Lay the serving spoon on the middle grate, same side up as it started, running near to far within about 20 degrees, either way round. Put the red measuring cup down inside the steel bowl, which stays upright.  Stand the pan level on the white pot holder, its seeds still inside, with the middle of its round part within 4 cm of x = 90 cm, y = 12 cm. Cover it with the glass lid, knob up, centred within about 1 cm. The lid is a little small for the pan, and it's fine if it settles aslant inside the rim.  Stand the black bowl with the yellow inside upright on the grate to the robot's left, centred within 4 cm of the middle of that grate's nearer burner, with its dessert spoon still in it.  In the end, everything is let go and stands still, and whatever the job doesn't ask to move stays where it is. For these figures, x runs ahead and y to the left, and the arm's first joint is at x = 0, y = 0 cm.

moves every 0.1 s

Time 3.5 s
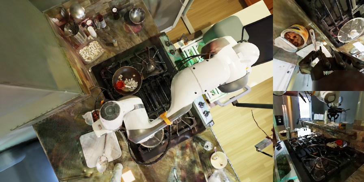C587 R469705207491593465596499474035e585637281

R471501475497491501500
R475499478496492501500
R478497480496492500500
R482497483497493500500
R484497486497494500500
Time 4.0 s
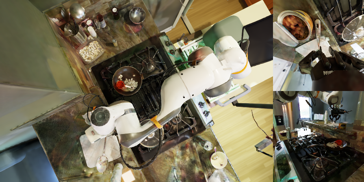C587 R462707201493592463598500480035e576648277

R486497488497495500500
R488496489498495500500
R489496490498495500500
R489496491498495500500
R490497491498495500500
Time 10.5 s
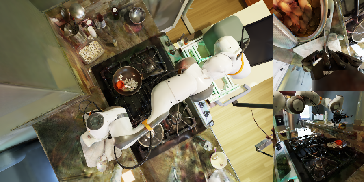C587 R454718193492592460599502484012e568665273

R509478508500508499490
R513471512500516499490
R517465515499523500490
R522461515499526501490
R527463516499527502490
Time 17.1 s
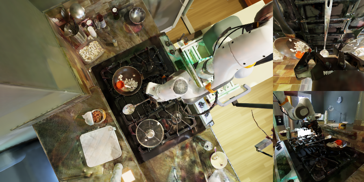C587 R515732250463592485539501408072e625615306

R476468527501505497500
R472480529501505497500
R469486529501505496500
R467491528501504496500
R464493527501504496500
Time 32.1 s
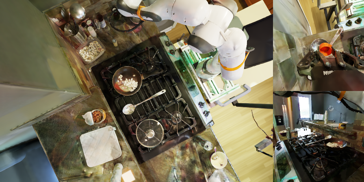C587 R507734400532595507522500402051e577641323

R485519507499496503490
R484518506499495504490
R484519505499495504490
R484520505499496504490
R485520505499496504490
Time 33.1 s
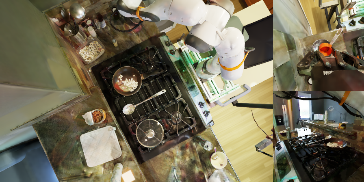C587 R507738403532594508523501403051e575643324

R484511500499496505490
R487511499498497504490
R492508500498498502490
R496505501
R498501501
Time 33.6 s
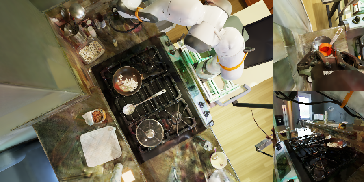C587 R503741403529596507526500403051e574644325

R498499501
R499498499
R500498499
hold
R502499499
R502500499
R502500499
R502500499
R502500499
R502500499
R502500499
R502500499
R502500499
R502500499
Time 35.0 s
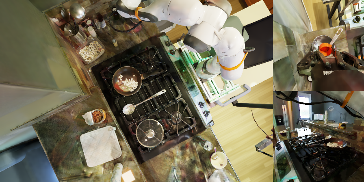C587 R503741403528596507526500403051e574644325

hold
hold
R501506501
R502512503
R502523504
R501529503
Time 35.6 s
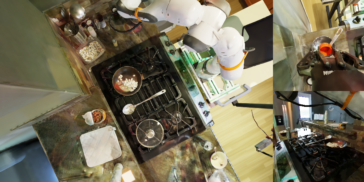C587 R504744403530595507525499403051e573646325

R498527503
R496526503
R495522502502500503490
R495519502502500503490
R496516502501500503490
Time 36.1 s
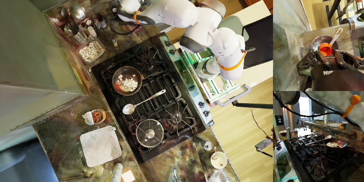C587 R504752404531595507525498403051e571649326

R496513501501500503490
R496512502501500503490
R496512502501500503490
R496512502501500503490
R496511502501500503490
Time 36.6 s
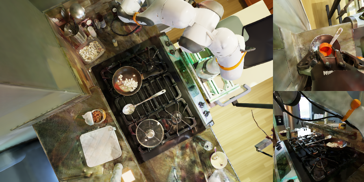C587 R504755404531595506525498403051e570650326

R496509502502500503490
R496506501502500503490
R496504501501500503490
R496503501501500503490
R496503501501500503490
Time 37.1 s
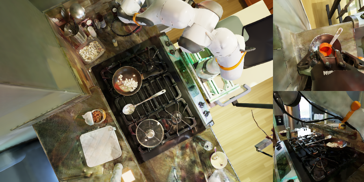C587 R504757404531595507525498403051e570651326

R496503501501500503490
R497502501501500503490
R499501500
hold
R501498498
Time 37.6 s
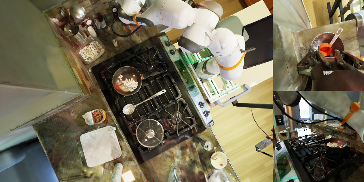C587 R503758405529595508526500403051e570651326

R501497497
R501497497
R501497497
R501498498
hold
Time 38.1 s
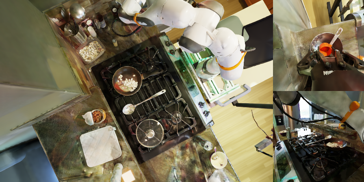C587 R503757404528596507525500403051e570650326

hold
hold
hold
hold
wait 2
R500499502501500500514
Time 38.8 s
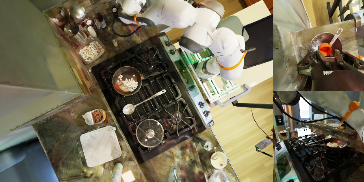C587 R503757404528596507525500403051e571649326

R500498502501500500513
R499489501501500499513
R499480501500500499507
R498461500
R499445500
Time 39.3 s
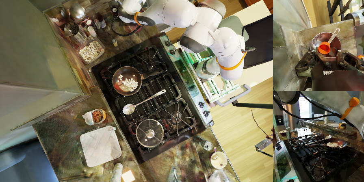C587 R502753403526596507525500403064e572647326

R500432495
R501425490500499497500
R503437479499505499500
R506451469497510500500
R509470462496514501500
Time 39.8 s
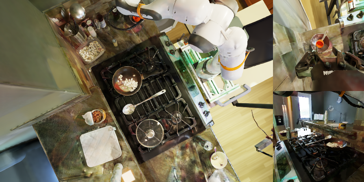C587 R500730397523597505520500402064e578639323

R511484456494515502500
R513493452493516503500
R514496449493516503500
R513496449493516504500
R512495449493516505500
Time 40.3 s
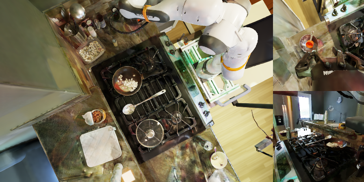C587 R502728381520598494501494400064e586632318

R510495450493516507500
R510495451494516507500
R510495452494516507500
R510495452494516507500
R510495452494516507500
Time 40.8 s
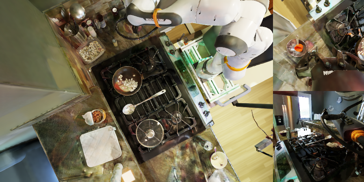C587 R504727363510598485483487402064e597624315

R510495452494516507500
R509494452493516507500
R509494451493516507500
R508494451493516507500
R508493451494516507500
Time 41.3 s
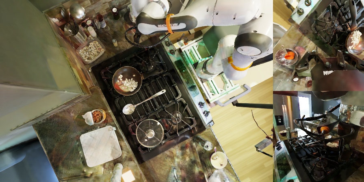C587 R506726345499597477465478409064e609619314

R508493451494516508500
R508493452494516508500
R508493452493517508500
R508492453493517507500
R508493454493516507500
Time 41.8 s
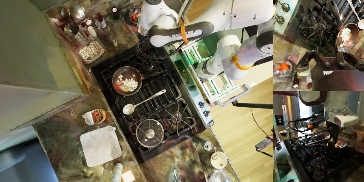C587 R508725327486595472450469419064e623616315

R507494454493516507500
R506497454493516507500
R506499458494515506500
R505500469495512505500
R504501475496510504500
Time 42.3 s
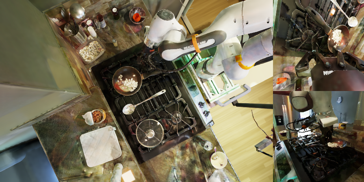C587 R510725311474592470440460431064e632615315

R502502480496509504500
R500502483497508503500
R499502484497507503500
R499501488498506502500
R498500490498505502500
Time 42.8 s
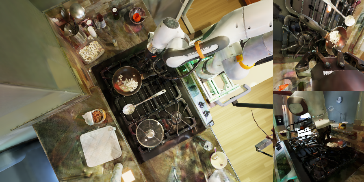C587 R511727305468590470435456438064e635615315

R498500491498504502500
R497500491498504502500
R497500491498504502500
R497500492498504501500
R497499494498503501500
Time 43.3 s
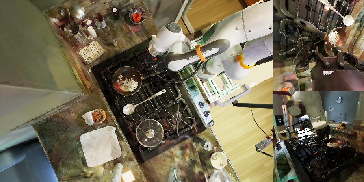C587 R511728301465589470433454441064e636615315

R497498497
R496497499
R496496500
R496496500
R496497500
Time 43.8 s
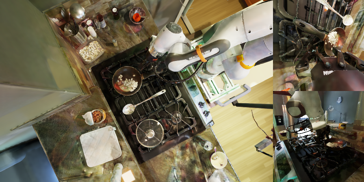C587 R511728301464588470433453442064e636615315

R496498500
R496498500
R497499500
R497499500
R498500500
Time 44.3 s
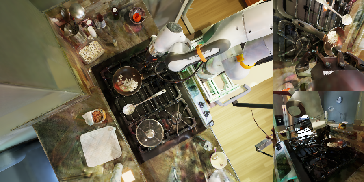C587 R511727301464588470433453443064e636615315

hold
hold
hold
hold
hold
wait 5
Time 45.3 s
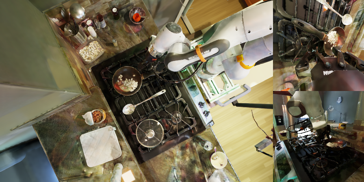C587 R510728301464588470433453443064e635615315

hold
hold
hold
R498506497500498500474
R495512494500498500474
R490522490500497500477
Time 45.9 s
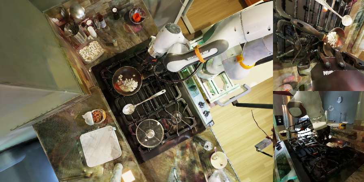C587 R510729299465588468434453442045e634615314

R487528490501498500487
R486525495
R486524499
R487521501
R488518502
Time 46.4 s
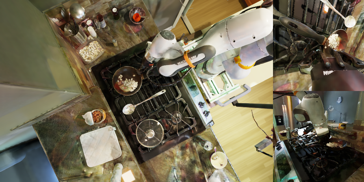C587 R507737295467588467434453441037e624615311

R489515503
R491512504
R492510504
R493509505
R493509505
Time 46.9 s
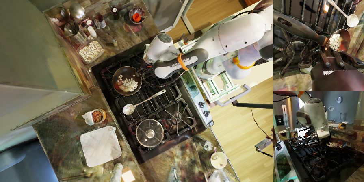C587 R505741293467588467434453441037e619616308

R493510505
R494507506
R495505506
R496502507
R497501507
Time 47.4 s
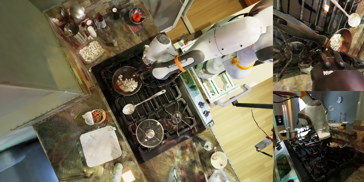C587 R504744292467588467434453441037e616616307

R498500508
R498500508
R499501506
R500501504
R501501502
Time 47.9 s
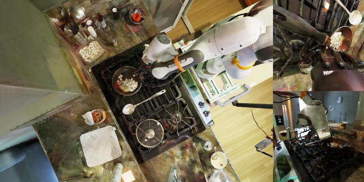C587 R503743294465588469434453441037e616616307

R502501501
R502501500
R502500500
R502500500
R502500500
R502500500
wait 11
R501499499500500500463
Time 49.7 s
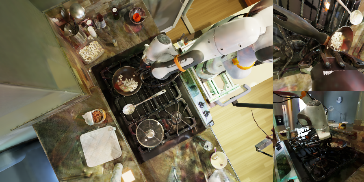C587 R503744295465588469434453441035e616616307

R501499499500500500463
R501499499500500500466
R501500500500500500476
R500500500500500500486
R500500500500500500495
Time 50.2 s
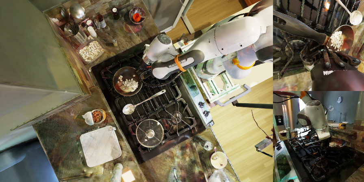C587 R504744295465588469434453441004e616616307

hold
hold
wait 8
R500490499
R500480498
R500465497
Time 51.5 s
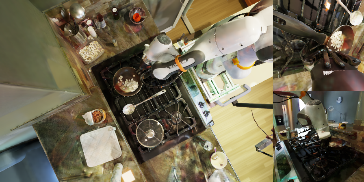C587 R504743294465589470435454439004e618616308

R501452496
R504444491497501500496
R508442486496501499496
R511449476496499499496
R513456469497497499496
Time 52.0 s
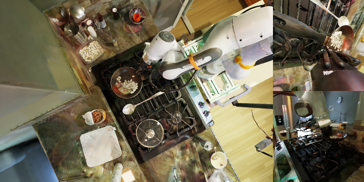C587 R503726290464588469436453439004e628615312

R514467461498496498496
R514476457499496498496
R513482456500496497496
R512484456500496497496
R512484456500496498496
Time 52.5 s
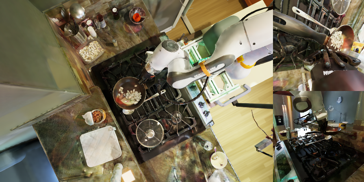C587 R507719273467588466441453435004e634614311

R510482455499496498496
R509481454499496498496
R508480453499497498496
R506480453499497498496
R505479453499496498496
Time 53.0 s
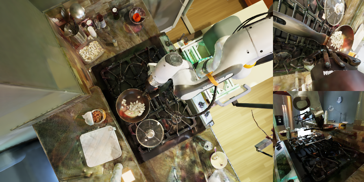C587 R511715256469588464446452431004e635614310

R504480453500496498496
R502480453500496497496
R497482452500496497496
R492484451500496497496
R483487451500496497496
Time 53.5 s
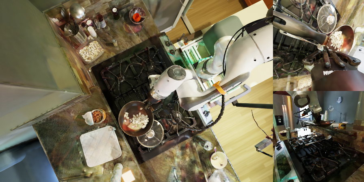C587 R514709239471587461451452427004e634614308

R477490451501496497496
R468492453501497497496
R462494455501498497496
R456496459500498497496
R452497462500499497496
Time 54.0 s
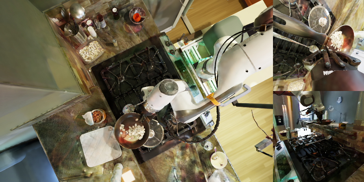C587 R506706224473587459455452425004e623615301

R448499465501499497496
R446500467501498497496
R445500469501498497496
R444501470501499497496
R443501472501498497496
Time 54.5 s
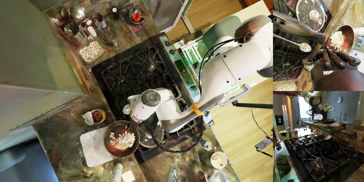C587 R491706214475588459458452423004e609620293

R443501473501499497496
R442501474501499497496
R442502474501498498496
R442502474
R445503476
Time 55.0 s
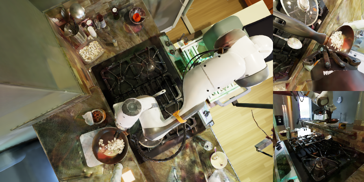C587 R475706205477588458460452422004e595628286

R455503481501499498496
R462508485
R468512488
R473513490
R476513492501500498496
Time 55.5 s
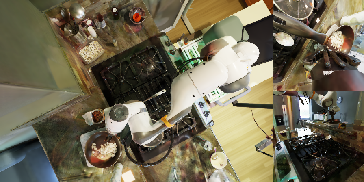C587 R465708200477588457461452422004e586637281

R481511494
R485510497
R489510499
R491511500
R493511500
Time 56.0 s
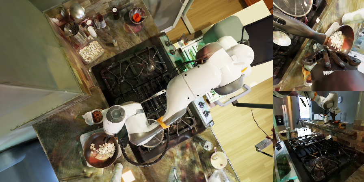C587 R462712198478588457461452422004e582640279

R493512500
R493510500
R492507500
R492504500
R492503500
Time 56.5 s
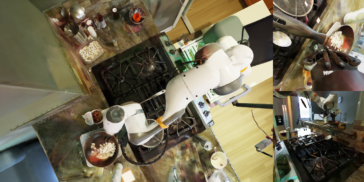C587 R462714199478588458460453421004e582641279

R492503500
R492503500
R493503500
R496503501
R499503501
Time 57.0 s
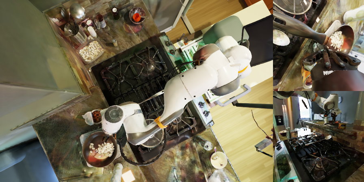C587 R460714198478588458460452422004e581642279

R501503501
R502503501
R502503501
R502503501
R502502501
R502502501
R502502501
R502502501
R502502501
R502502501
R502502501
R502502501
R502502501
R502502501
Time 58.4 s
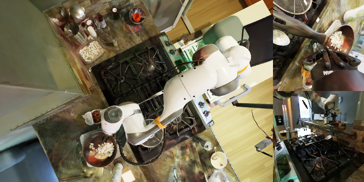C587 R460714198478588458460453422004e580643279

R502502501
R502502501
R502502501
R502501501501499499540
R502501502501499499540
R503491505500500500540
R503480508499500501540
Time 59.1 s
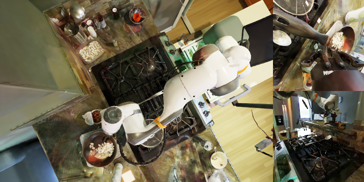C587 R461715199480589459460454421030e581642279

R508462516499501501540
R515446522499500501531
R528446518501495504522
R539454512503489507512
R548471502505484510500
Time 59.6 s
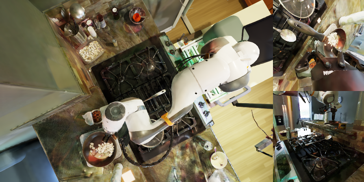C587 R465700204479589459465454418066e587635283

R554485494506481511500
R555493488507479513500
R553494486506479515500
R551494487506479516500
R551492488505479516500
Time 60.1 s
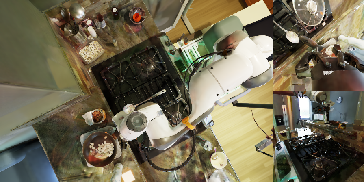C587 R484698198478590463491460409065e599626285

R550492490505478516500
R550492490505478516500
R549496493505478516500
R549500494505477517500
R547506498505477517500
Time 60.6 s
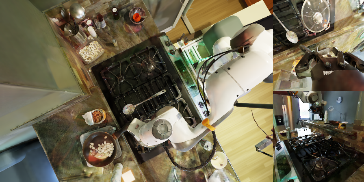C587 R501699193474590465521470407065e610621289

R546512501505476517500
R543517506505477517500
R540521509505477517500
R538523511505478517500
R534522511504479516500
